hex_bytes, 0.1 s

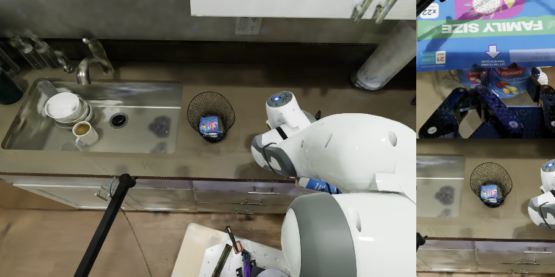R 330 783 320, 41 90 -16, -35 0 -94, 57. Camera 813, 0 88 47, 100 0 0

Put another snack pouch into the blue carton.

80C80081A8048027F57FE
